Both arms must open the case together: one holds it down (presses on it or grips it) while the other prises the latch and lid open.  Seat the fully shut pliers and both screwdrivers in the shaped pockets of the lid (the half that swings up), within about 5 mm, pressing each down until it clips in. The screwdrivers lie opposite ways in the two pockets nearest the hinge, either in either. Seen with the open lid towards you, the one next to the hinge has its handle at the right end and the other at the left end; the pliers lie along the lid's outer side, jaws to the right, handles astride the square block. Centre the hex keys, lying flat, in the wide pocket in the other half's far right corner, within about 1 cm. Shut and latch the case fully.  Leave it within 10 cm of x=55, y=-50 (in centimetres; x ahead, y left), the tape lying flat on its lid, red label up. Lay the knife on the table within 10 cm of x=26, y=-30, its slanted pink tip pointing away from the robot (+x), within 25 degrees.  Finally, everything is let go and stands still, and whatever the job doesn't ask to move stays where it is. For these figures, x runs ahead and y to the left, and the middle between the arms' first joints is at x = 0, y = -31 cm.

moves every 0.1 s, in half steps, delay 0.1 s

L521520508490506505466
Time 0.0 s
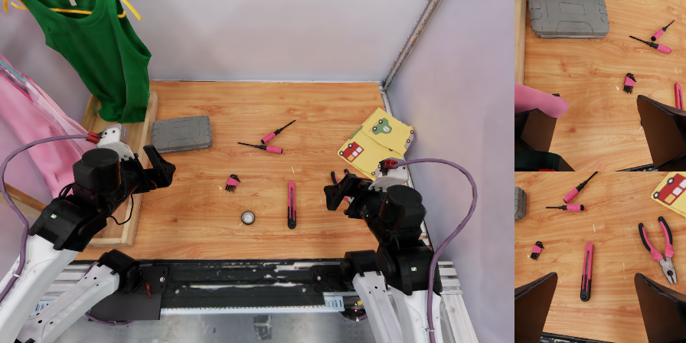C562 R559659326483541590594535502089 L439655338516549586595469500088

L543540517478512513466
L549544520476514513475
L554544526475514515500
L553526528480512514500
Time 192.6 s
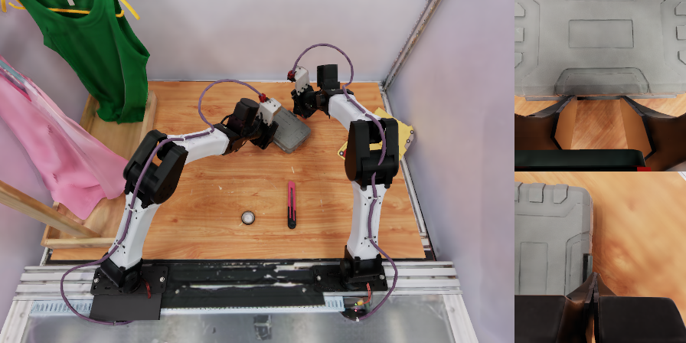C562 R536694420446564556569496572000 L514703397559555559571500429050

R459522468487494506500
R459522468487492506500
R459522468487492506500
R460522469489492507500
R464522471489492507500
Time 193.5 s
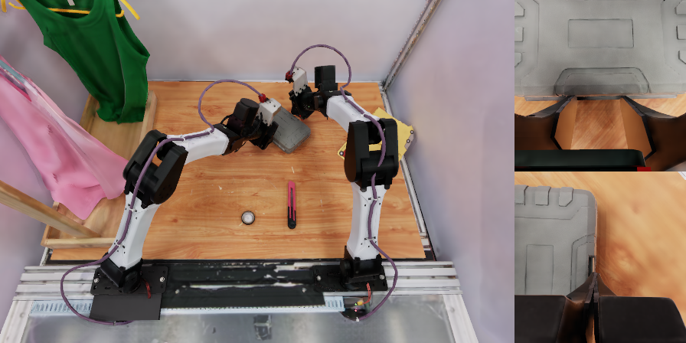C562 R535694419446563556569495572000 L514703397559556559571500429050

R515510521487492506500 L490484482500498500500
R524508533488492504500 L486478477
R544504536493494503500 L478458470500496500500
R571504526 L470448465
R583498518501502494500 L460450450495496504516
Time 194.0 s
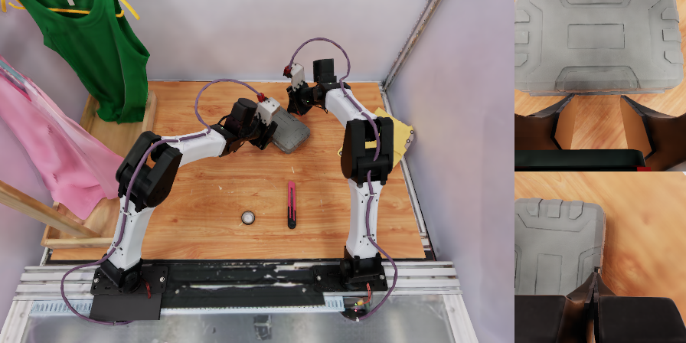C562 R531693420439564548565505576000 L512697394559553560571501429050

R593488524507504492500 L458452437491498506516
R583486529510504492500 L464478443488498509512
R566484533512502491500 L467512426478502521500
R551480536515502490500 L469542413469504532500
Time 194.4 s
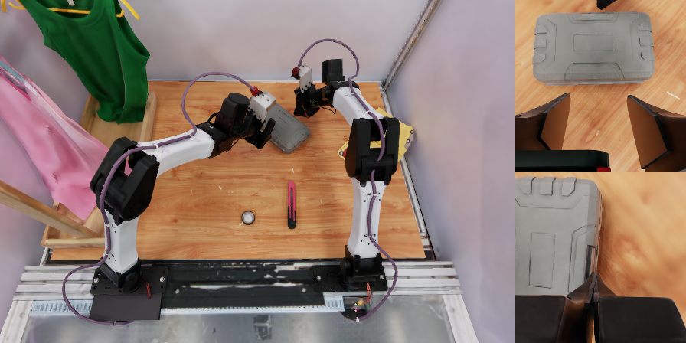C562 R537694418439566545565510575000 L509682388561549562571502429066

R545482537517502492500 L466564407463504538500
R545486537515502490500 L463570396462506540500
R545486537517502492500 L458566392462506543500
R543488533514504492500 L454564390465506542500
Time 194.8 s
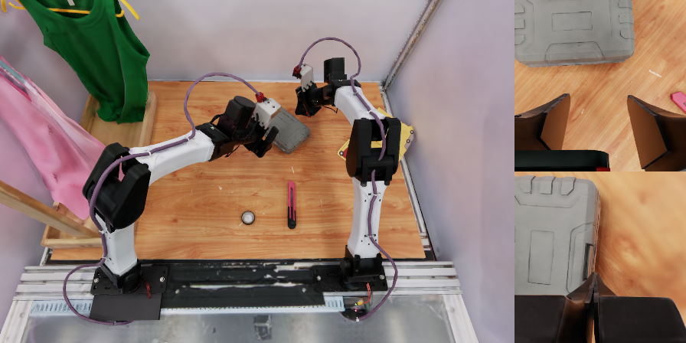C562 R538693418439566545565509576000 L509683379559558556568502427066

R535500524509504494500 L452562387464508544500
R519508514505504496500 L451562384463508545500
R505510510 L449560387463508545500
R498510508 L447560386465508546500
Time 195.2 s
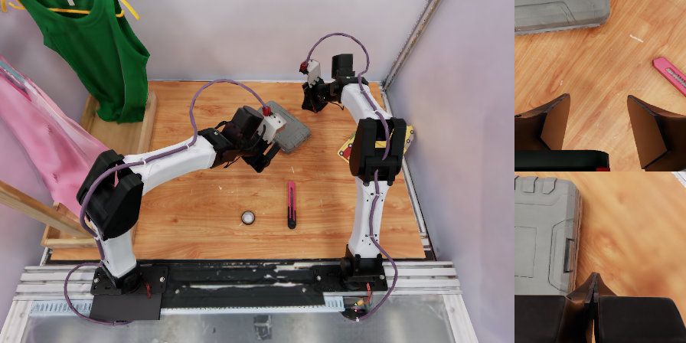C562 R544690422441564549566503575000 L508686363552572545564503423066

R498512503 L448554384465508546500
R497512501 L448546389467506543500
R498506499 L447544386466506545500
L445540390467504543500
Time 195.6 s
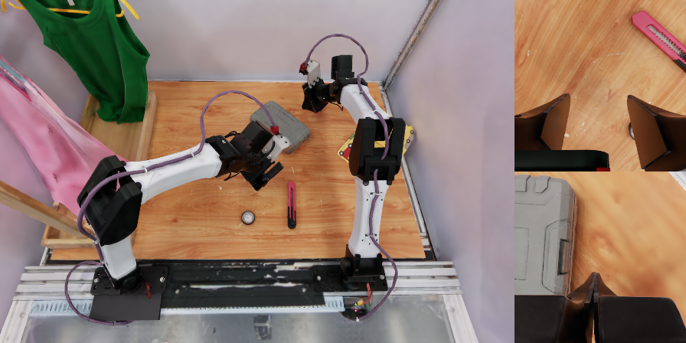C562 R544691423442564550566501575000 L506691348543584534558504418066

L447536395467502543500
L450528420474500536500
R498500496 L453522431476498532500
R498500496 L457518444480498530500
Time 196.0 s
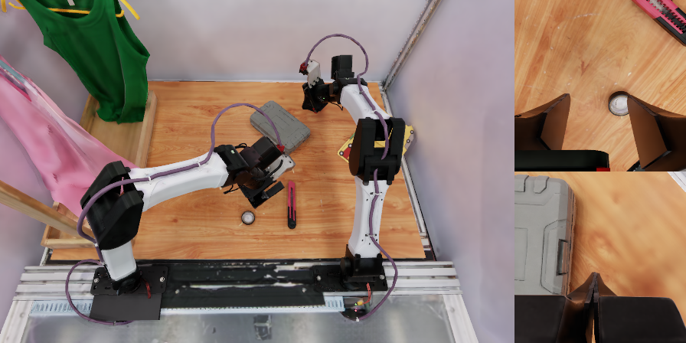C562 R544691423442564551567501575000 L503694336534591524553502415066

L461516446481498528500
L464514448482498526500
L466514456483498525500
L466512468487496522500
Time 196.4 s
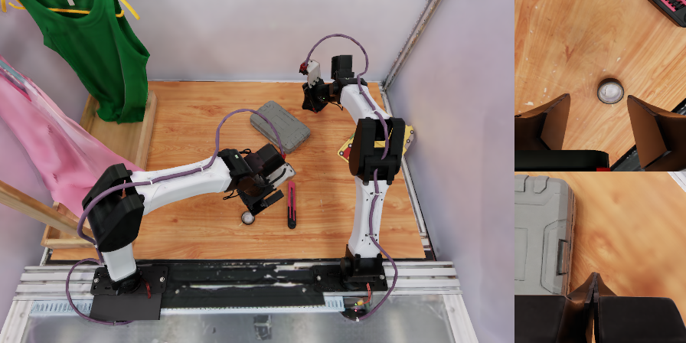C562 R544691423442564551567501575000 L502695329528594518551502414066

L467512470487496522500
L468514471487496522500
L468514469487498522500
L469514467485498524500
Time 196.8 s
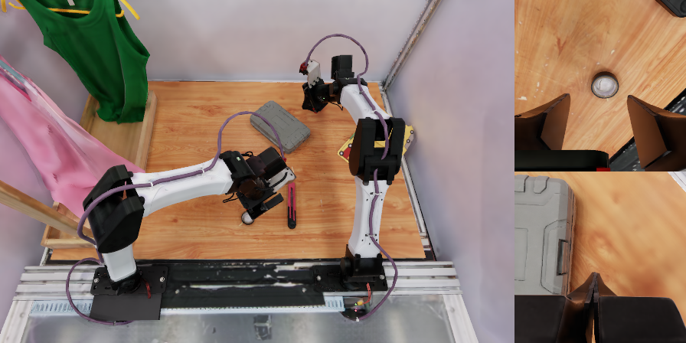C562 R544691423442564551567501575000 L501695326526595516551501414066

L468516469487498522500
L469516474487496522500
L468518480488496521500
L467518485488496521500
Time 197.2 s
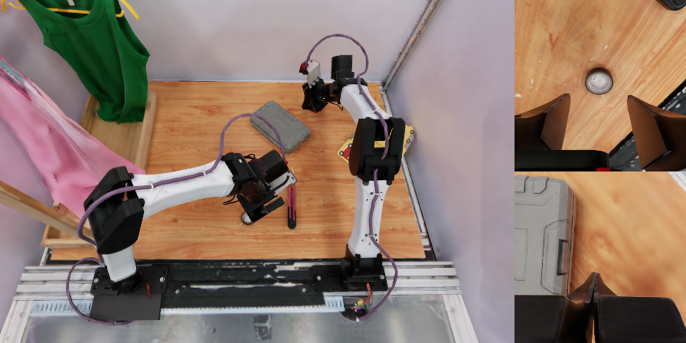C562 R544691423442564551567501574000 L501695324524596515550501413066

L469518486489496519500
L469518486489496519500
L471518487489496519500
L472518488490496517500
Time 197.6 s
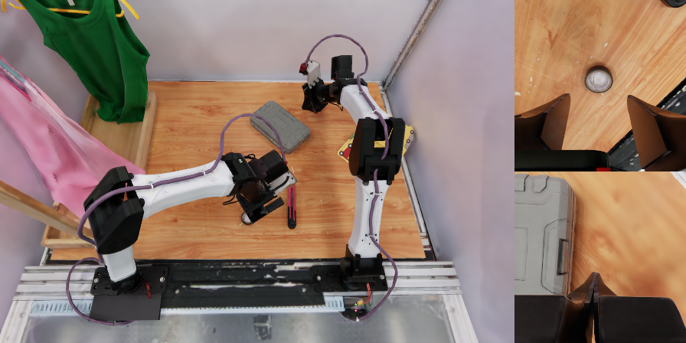C562 R544691423442564550567502574000 L500695324523596514551501414066

L474518489491496515500
L477516488492498514500
L484510492495500509500
L491504495
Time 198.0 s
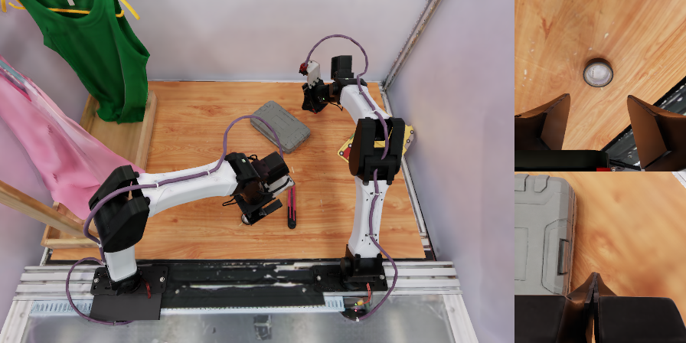C562 R544691423442564550567502574000 L498697322518598511551501414066

hold
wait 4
L505516503
L509534505
L512550507
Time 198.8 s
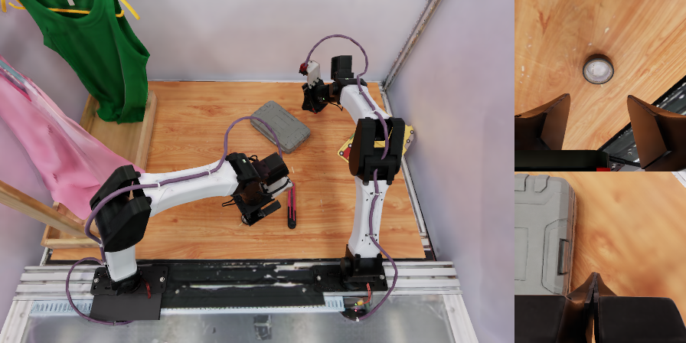C562 R544691423442564550567502574000 L497697321515598510551501414066

L510566506
L505570503
L503564502
L503550502
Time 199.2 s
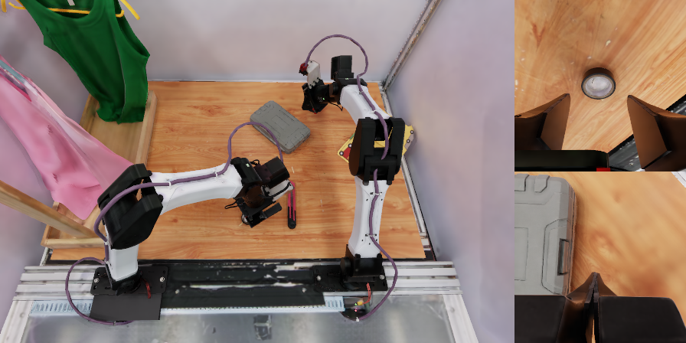C562 R544691423442564550567502574000 L498703322515598510551501414066

L505540503
L503538502
L502538501
L498534499
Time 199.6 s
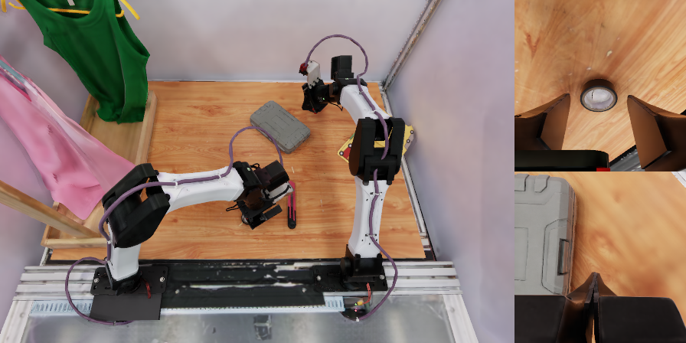C562 R544691423442564550567502574000 L499708323516598510551501414066

L497528498
L498520499499500502461
L497518498499500502461
L497518498501500503472
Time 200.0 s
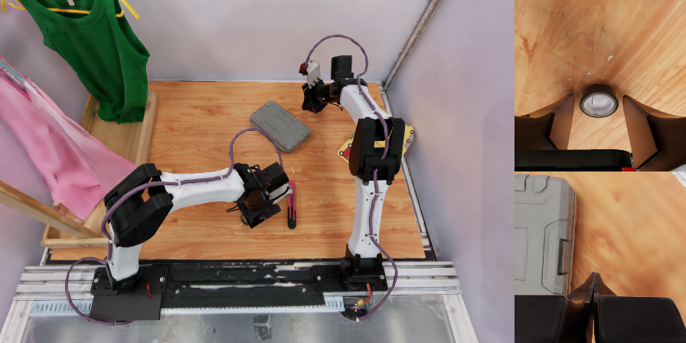C562 R544691423442564550567502574000 L499710323516598511552501414056

L498518496499500502487
L497518498499500502487
L496516500499500502487
L497516498
L497516498
R493488481485504505500 L497516498
R484478465469510512500 L497516498
R475466449457516516500 L497504498
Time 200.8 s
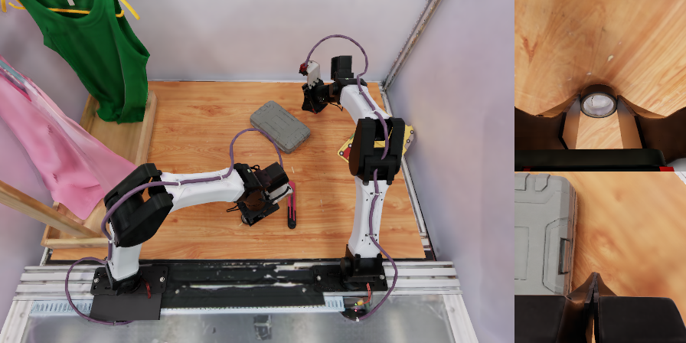C562 R544692422442565550567502574000 L499710323516598511552501414041

R468448448453518520500 L497492498
R466446444452520522500 L497480498
R466452437446522523500 L497468498
R470468437446520523500 L496438500
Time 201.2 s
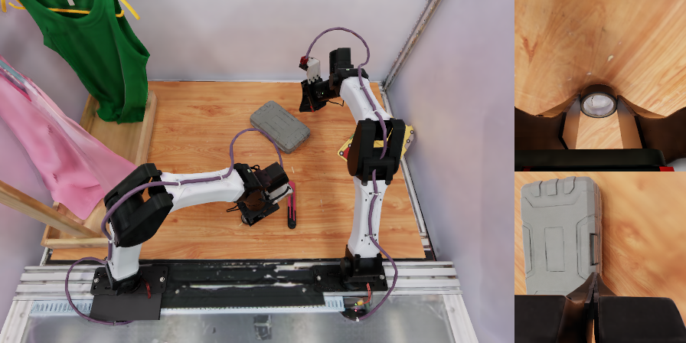C562 R540686415441570540572523566000 L499710323516598511552501414041

R473472441448520520500 L495408504
R475476449454516519500 L498386511
R472480446451518519500 L497392517501494482490
R468484441447518522500 L489404519501486468490
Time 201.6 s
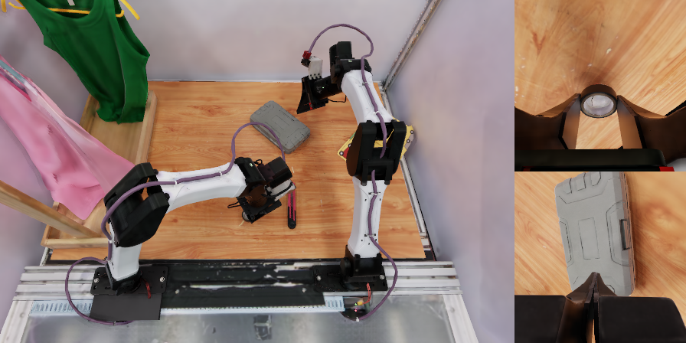C562 R538680408438572532574540554000 L499705323514598510552501414041

R467488435439520524500 L485416524501480456490
R465486434439520524500 L491428527500478446490
R463482438439520524500 L506438532500478439490
R462488435436522524500 L517440534502478436490
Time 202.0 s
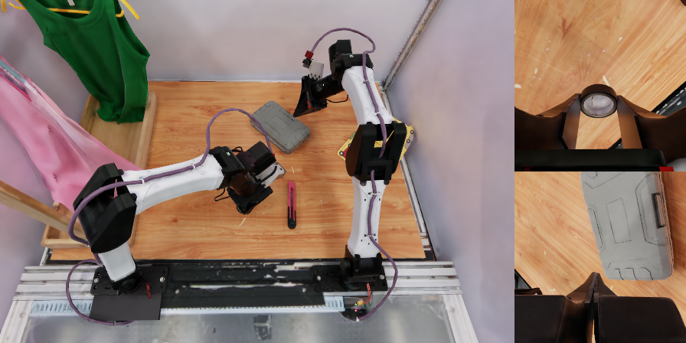C562 R533675399434572521574558534000 L495695327529595512559492420041

R462488435436522524540 L524436538501478433490
R463486438438522525540 L529430541504478432490
R463486433438522525540 L530426544505478430490
R463484431435522526535 L529424545506478429490
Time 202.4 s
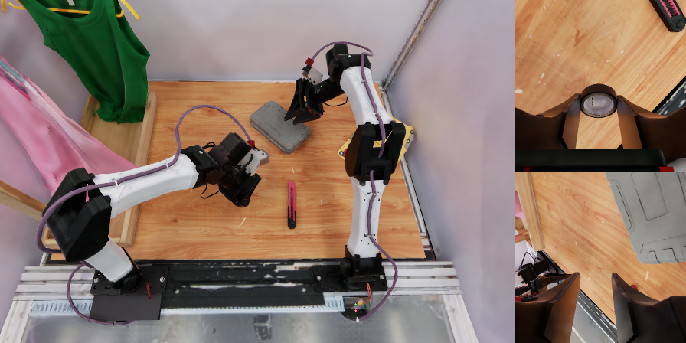C562 R529674391428569510570571510039 L494692332549586516566476428041

R463472431439522526531 L527422544506480429490
R462462435444522527519 L529418545507480427490
R464462436444522527500 L529414545509480428490
R464464440445522525500 L528410547510480426490
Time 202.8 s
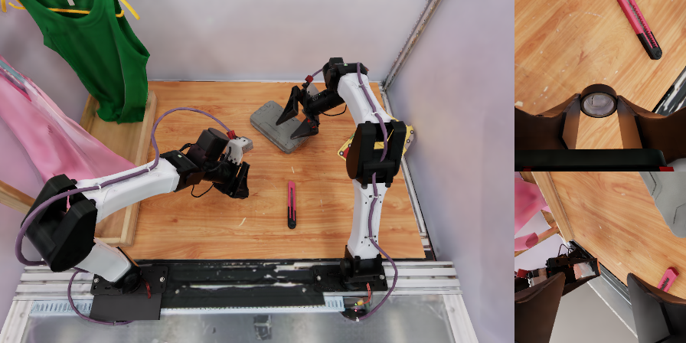C562 R525674380422563499562576482072 L494689337566571523567458438041

R463470442444522527500 L525406548511480427490
R463474445445522525500 L524404550512480426490
R464474448447522526500 L521400550514480427490
R464472452448522527500 L519396549514480427490
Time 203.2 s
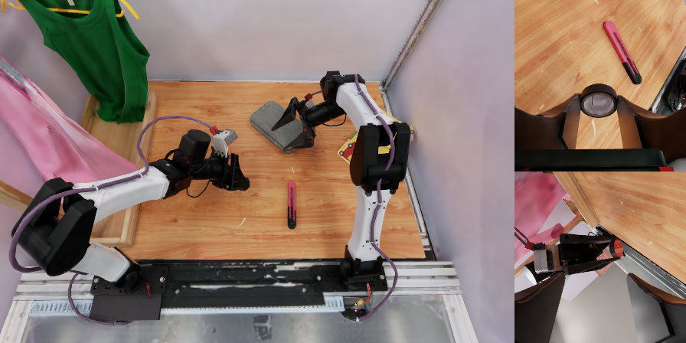C562 R520672369416554492552573456072 L495685343578553533561441448041

R465472458451522526500 L518394548516482430490
R470472465455520524500 L515402544516484435490
R473474474461518521500 L512416538514488446490
R481478489473512517500 L509432524512492458490
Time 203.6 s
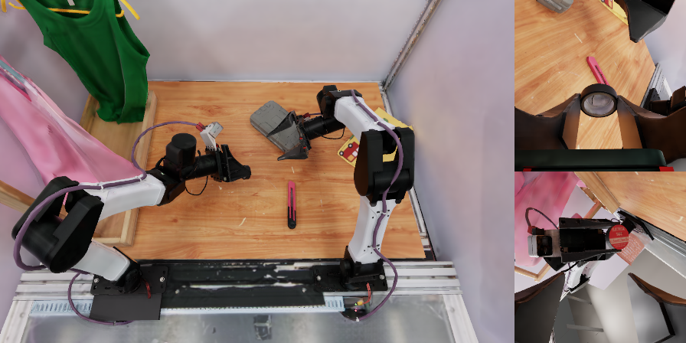C562 R515670361411544489540565435072 L496678349585530543550427453041

R486484492477510514500 L506436520512494465490
R487486494480508514500 L504438516513494468490
R488490488478508513500 L500448519512494472490
R488488486478508513500 L497456520509494473490
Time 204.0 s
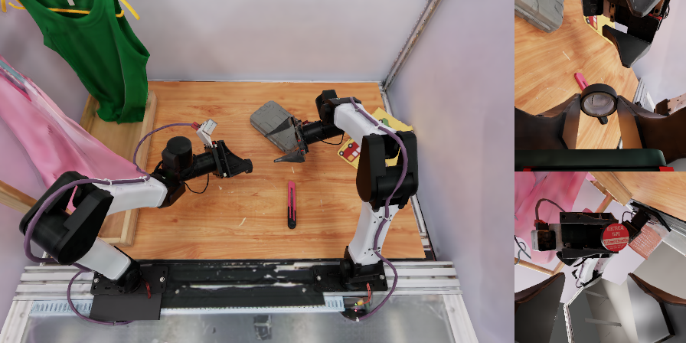C562 R513669358409539490534560427072 L497674352586518547541421454041

R488486486480508514500 L495456520510492476490
R488486488480508514500 L495454520510492476490
R490488494484506511500 L495456516511492478490
R493490500488504509500 L496460514510494483490
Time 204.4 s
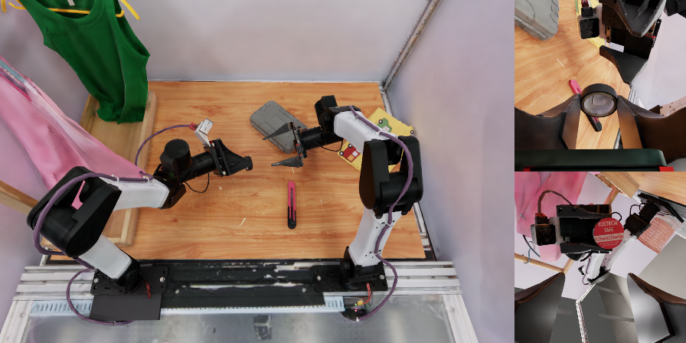C562 R512668355407535490529555421072 L497672353587511549535418455041

R495492504493502508500 L495466511510494487490
R498494503494500506500 L495470509510496492490
R500496500494500506500 L495472509509496494490
R498496499494500506500 L496476507509498494490
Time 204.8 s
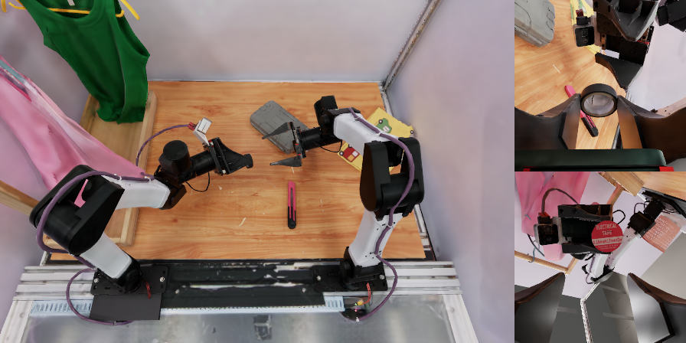C562 R511667355406534491527554420072 L497670354586507550533417455041

R498498499494500506500 L496478507508498495490
L495482504505498496490
L497488501
L500490500
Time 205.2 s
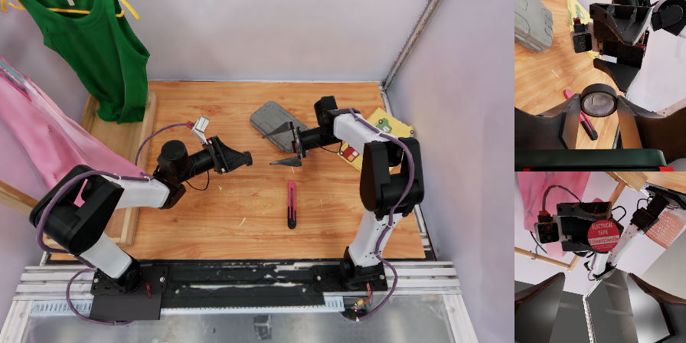C562 R511666355405531491526553419072 L497668355586504551532418453041

R500504500 L500492500
R500506500 L500492500
R502506501 L500492500
R502506501 L500492500
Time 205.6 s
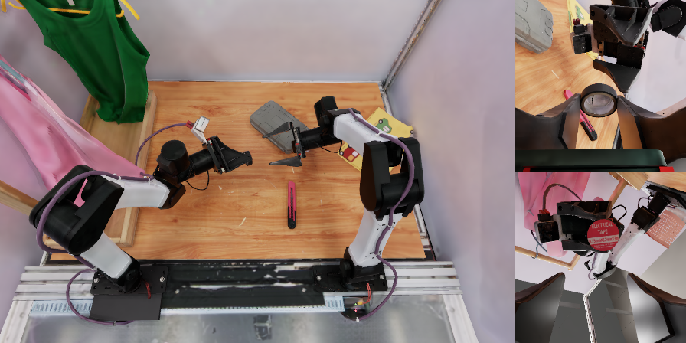C562 R511666355405531490525553419072 L497668355586504552532417453041

R502504501 L500494500
R502504501
R502504501
R502504501
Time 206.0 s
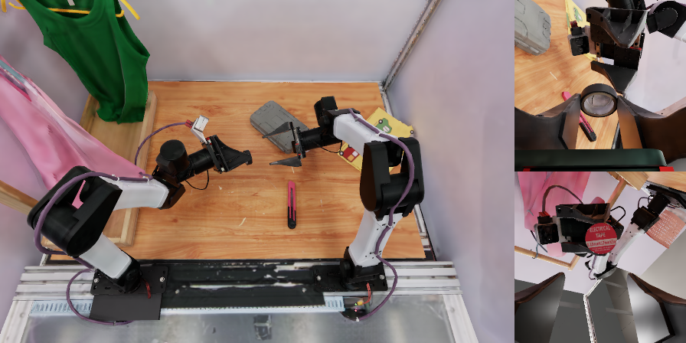C562 R511666355405531490525553419072 L497667355586503552531418452041

R501504503
R501504503
hold
hold
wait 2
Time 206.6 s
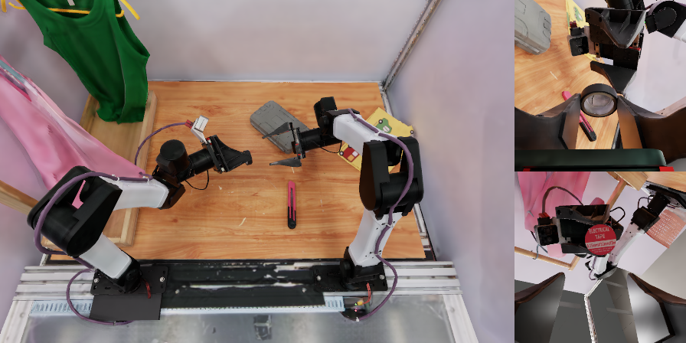C562 R511667355405531490525552419072 L497667355586503552531418453041

hold
hold
hold
R480508495
R460516489
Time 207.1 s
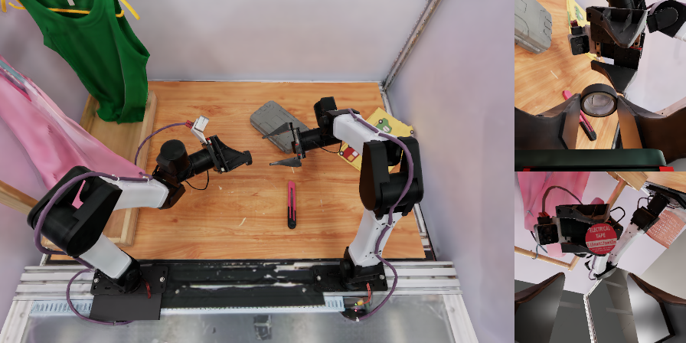C562 R511667355405531490526553419072 L497667355586504552532417453041

R460516489
R453512488
R459500498505502499500
R461500499508504498500
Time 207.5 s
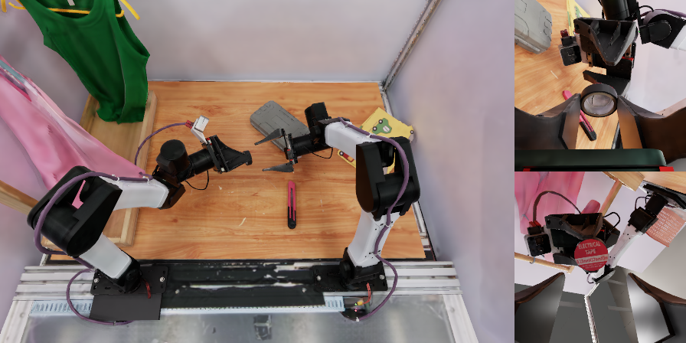C562 R505671352405530487527550418072 L497667355586504552532417453041

R468496499507504497500
R472496500507506497500
R476492502507506497500
R477492503508506498500
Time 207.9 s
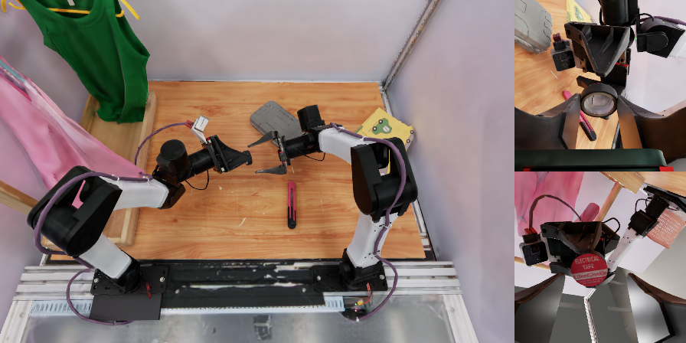C562 R501673352405530487527550418072 L497667355586504552532418453041

R477490500508504498500
R477492500508504498500
R477492500507504497500
R481492500505504499500
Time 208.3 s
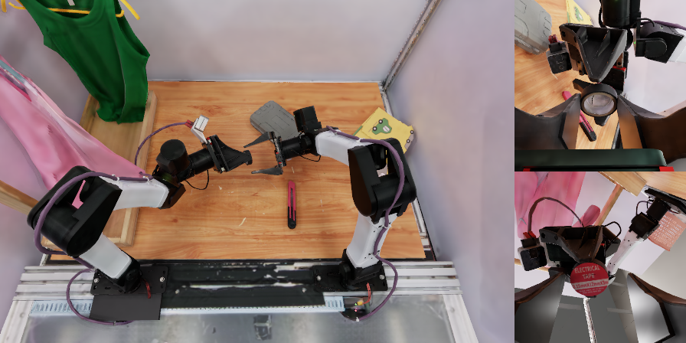C562 R498674352405530488527551418072 L497667355586503552532418453041

R486492501505506499500
R493492500504506498500
R496492500504506498460
R495488501507504497460
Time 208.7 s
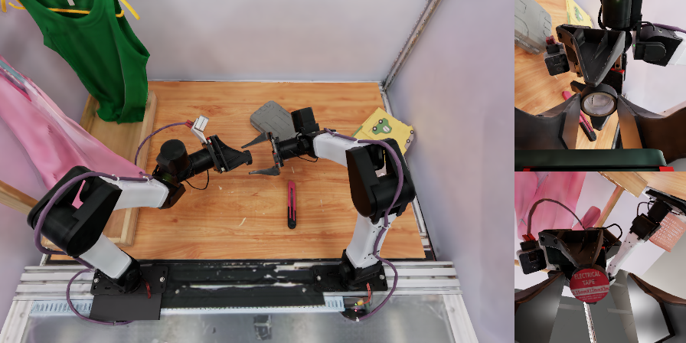C562 R496674352405530488526551418072 L497667355586503552532418453041

R496488500507504497469
R495490497505502499490 L497498505
R496492495505500499490 L498498503
R495492497504500500490 L498498503
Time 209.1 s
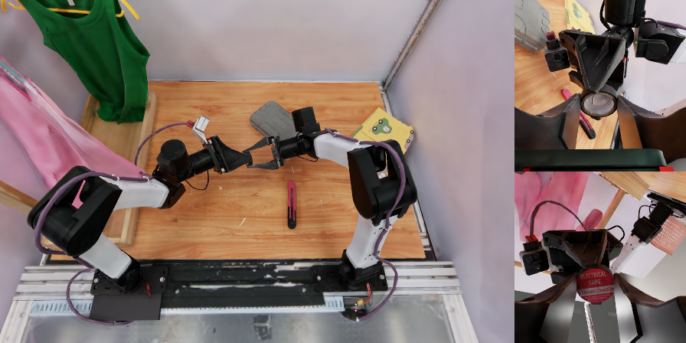C562 R496674352406532491525551418041 L497667354587504550531417453041

R495494497 L497500505
R495496497 L498502503
R496496495 L498502503
R498496496 L498502503
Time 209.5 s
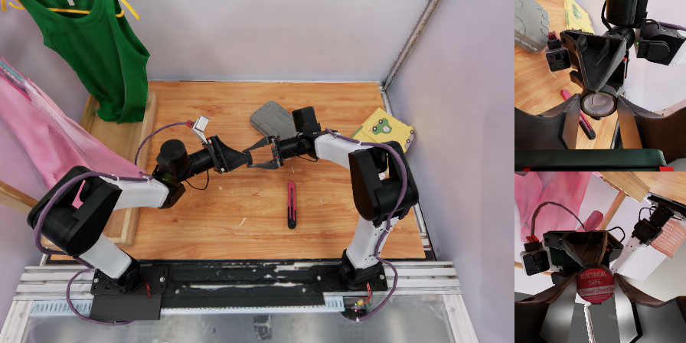C562 R496673352406532492525552418041 L497667354586503550531418452041

R498496496
R498496496
R498496496
R498496496
R498496496
R498496496
R498496496
R499496495
R499496495 L499502502500498500530
R499496495 L499502502500498500530
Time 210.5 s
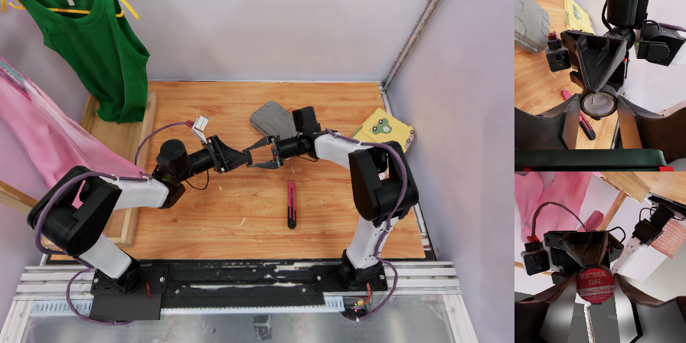C562 R496673353406532492525552418041 L497667355586503551531418453042

R499496495 L500502500500498500525
R507500504 L503502490
R513504510 L507502485500508500500
R511506509 L507502485500510500500
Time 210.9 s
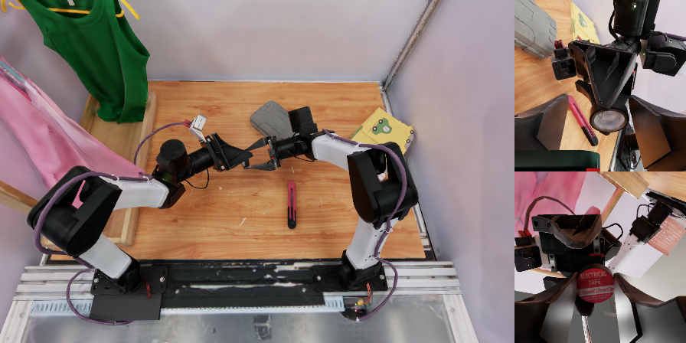C562 R494672350406532489527553420041 L496667357583503555533418454070

R509506508 L506502487500508500500
R508506507 L506504487500508500500
R505506503 L503504490500506500500
R502506501 L480504479
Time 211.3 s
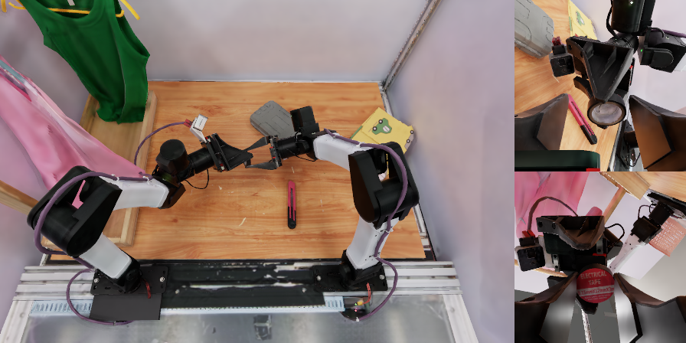C562 R495672351405531491526553419041 L496667356585502553532418453070

R500506500 L456506469
R527498502 L436506459
R552490506 L424492459
R564490518504496493490 L430484457505500503500
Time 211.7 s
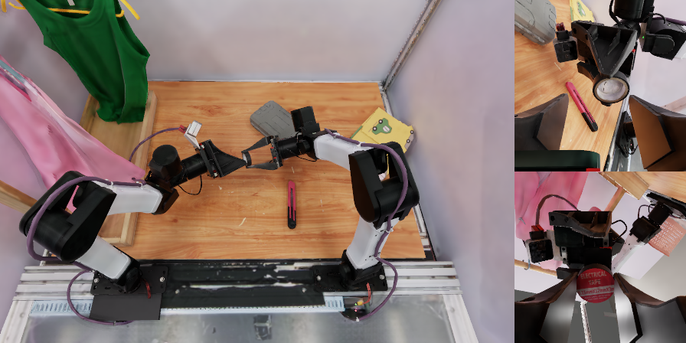C562 R497672351406532490526553419041 L491669351585504552532417454070

R562486528516490486490 L435492453504502509500
R541494532528482477490 L441504450501506526500
R530516528530476469490 L447520449498508546500
R528536524529476459490 L450538448492510559500
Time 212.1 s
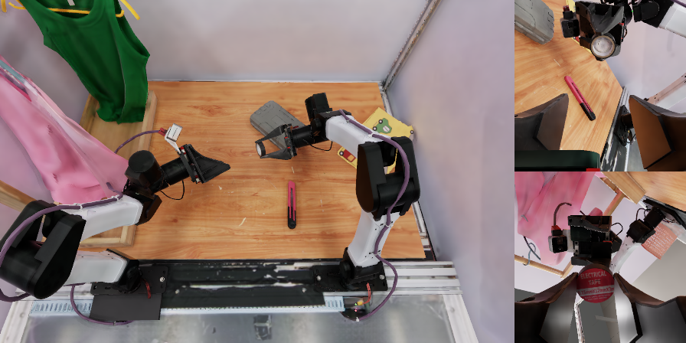C562 R506669358407536492530560425041 L481663345585503552533421449070

R528542527531476456490 L451552447490512566500
R532542531534476453490 L448558450488512570500
R533540534536476452490 L444562445487510572500
R534542540537476450490 L440562440486510573500
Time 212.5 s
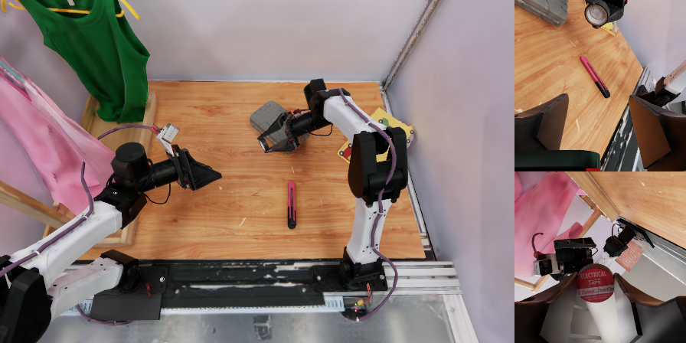C562 R509671365415552490547566441041 L475663339585522549549433445070

R534544540537478450490 L437556438489508573500
R535544542537478450490 L434552439490508574500
R535544542537478450490 L433550436490510574500
R535542547537478450490 L448542447491508558500
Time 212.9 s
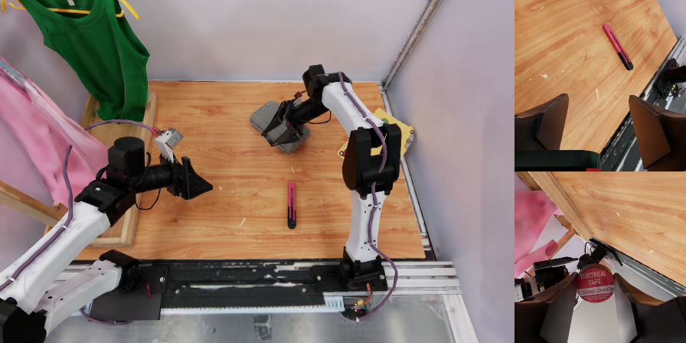C562 R513674373427568495564566460041 L468667333576546546565448444070

R535540547539476451490 L459534463492506540500
R532540548539476451490 L470528477493502526500
R530538546540476449490 L479516485495500516500
R529538548540476449490 L486508489497500512500
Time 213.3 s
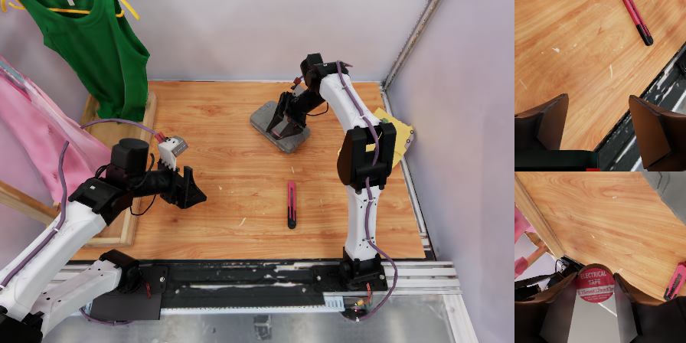C562 R517676379439579502577560476041 L464671328569559542571458443070

R531536554542476450490 L488502493499500509500
R531534556542476450490 L490500494500502507500
R534534560545478450490 L495496497
R532530566546478451490 L499496497
